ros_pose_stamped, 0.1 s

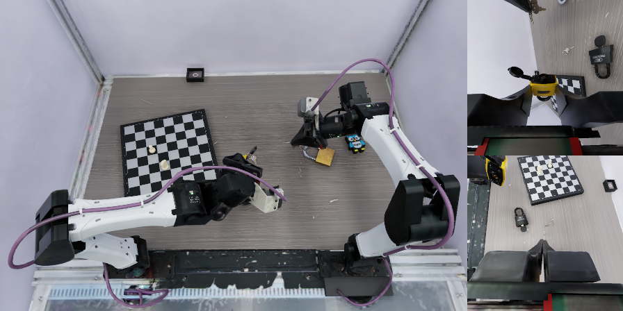R 301 -142 203, 11 88 -46, 99 -9 7, 3. L 214 16 224, 74 -44 -50, -51 10 -85, 44. Camera -172 12 953, 49 2 -87, 0 -100 -3
right_pose: {position: {x: 0.3008, y: -0.1417, z: 0.2026}, orientation: {x: -0.618, y: -0.592, z: -0.402, w: 0.326}}
right_gripper: {position: 0.0026}
left_pose: {position: {x: 0.2139, y: 0.0156, z: 0.2238}, orientation: {x: -0.492, y: 0.712, z: -0.455, w: 0.209}}
left_gripper: {position: 0.0439}

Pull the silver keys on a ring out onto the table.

right_pose: {position: {x: 0.3579, y: -0.0952, z: 0.1686}, orientation: {x: -0.581, y: -0.648, z: -0.454, w: 0.193}}
right_gripper: {position: 0.0000}
left_pose: {position: {x: 0.2085, y: 0.0232, z: 0.2038}, orientation: {x: -0.491, y: 0.719, z: -0.440, w: 0.221}}
left_gripper: {position: 0.0000}
